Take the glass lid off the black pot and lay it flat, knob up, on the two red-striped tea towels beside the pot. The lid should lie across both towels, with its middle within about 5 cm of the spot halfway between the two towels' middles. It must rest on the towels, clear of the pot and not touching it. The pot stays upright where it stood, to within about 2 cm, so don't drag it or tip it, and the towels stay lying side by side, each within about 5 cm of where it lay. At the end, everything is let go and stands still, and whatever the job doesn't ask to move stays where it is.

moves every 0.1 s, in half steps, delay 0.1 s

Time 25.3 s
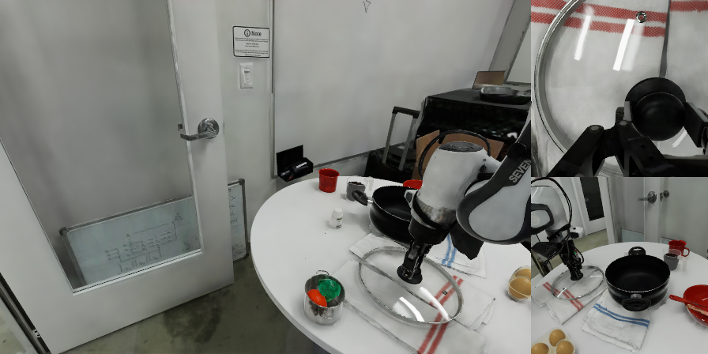C527 R596633370500600500425500434045e635471332

R496518490
R496514490
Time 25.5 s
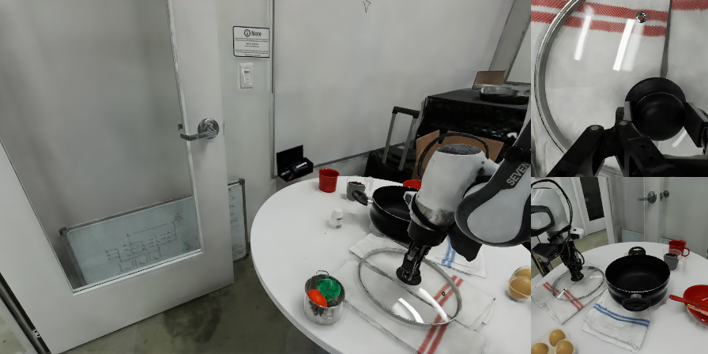C527 R596634370500600500425500434045e635472332

R496510490
R496504490
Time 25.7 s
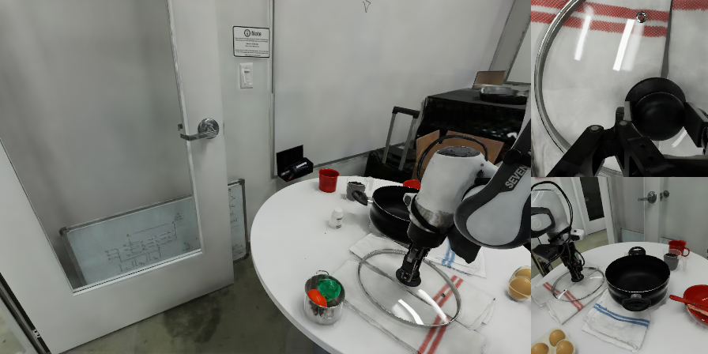C527 R596635370500600500425500434045e634473332

R498502490
R498502490
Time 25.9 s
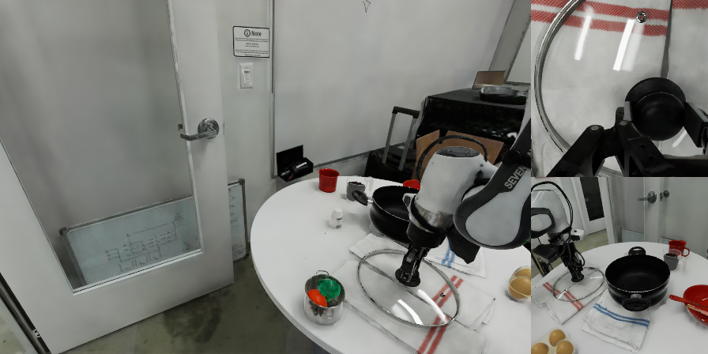C527 R596635370500600500425500434045e634473332

R500502490
R501502494
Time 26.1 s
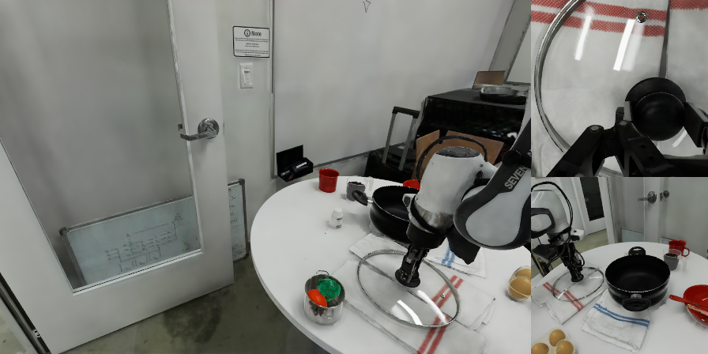C527 R595635369500600500425499434045e635473332

R503502495
R504500497
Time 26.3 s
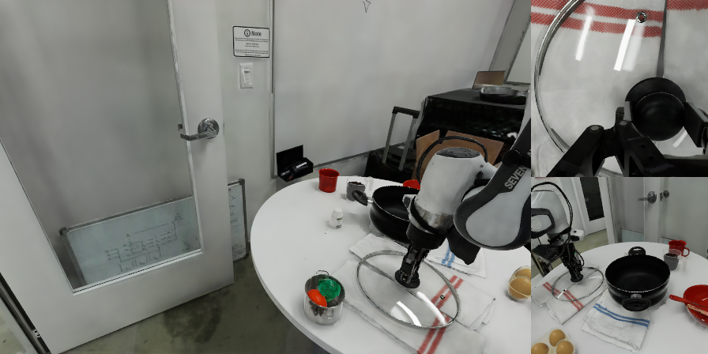C527 R595635369499600499425499434045e635473333

R504500497
R504500497
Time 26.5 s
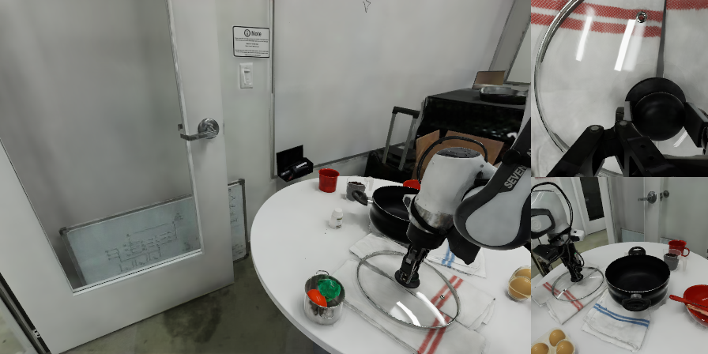C527 R595635369499600499425498434045e635473333

R504500497
R504500497
R504500497
R504500497
R504500497
R504500497
R504500497500500498539
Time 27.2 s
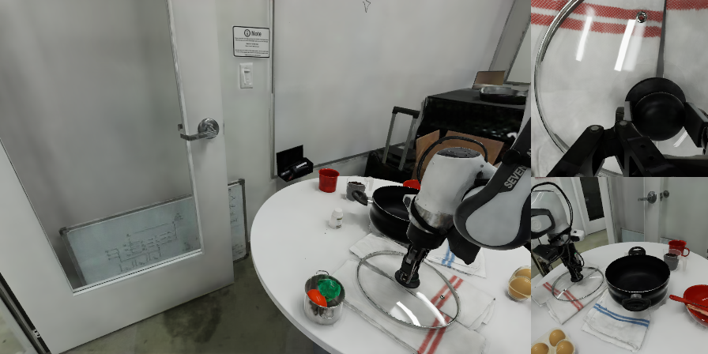C527 R595635369499600499425498434045e635473333

R504500497500500498539
R504500497500500498539
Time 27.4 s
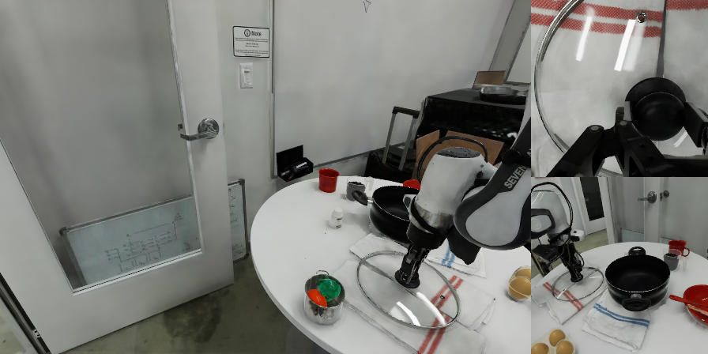C527 R595635369499600499425498434049e635473333

R504500497500500498531
R502498500500498500522
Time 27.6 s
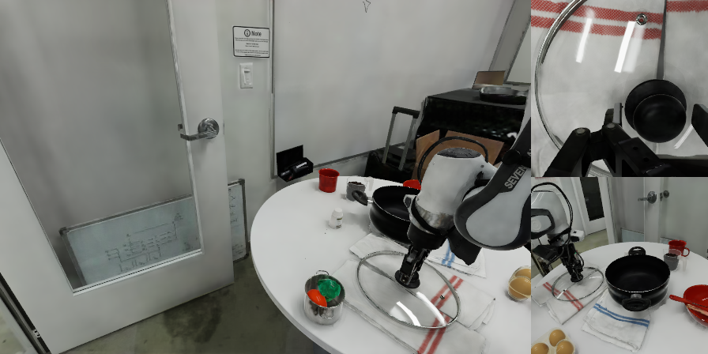C527 R596635368499600499424498435070e635473333

R500498500500498500514
R500498500500498500505
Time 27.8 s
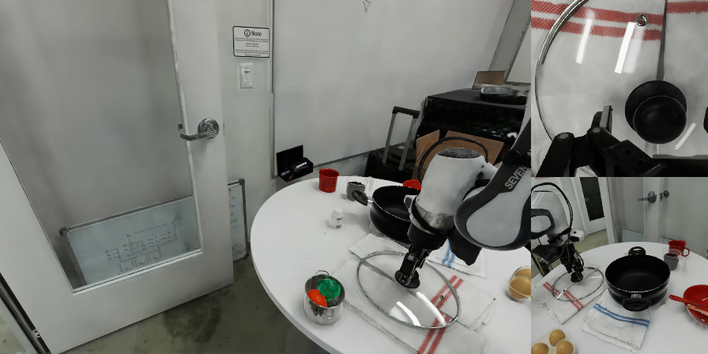C527 R596635368499600499425499434084e635473333

hold
hold
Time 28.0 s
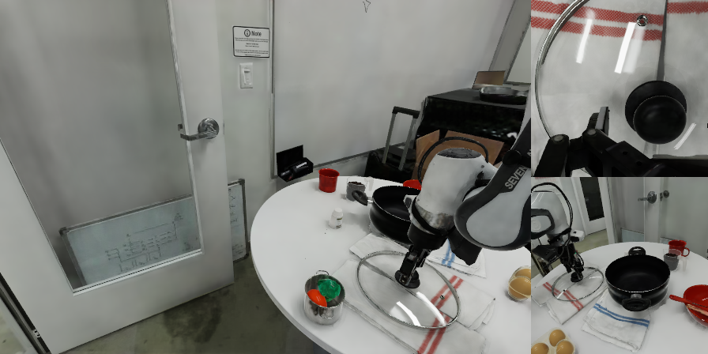C527 R596635368499600499425498434084e635473333

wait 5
R500486500
R500472500
R500438500
R502410498
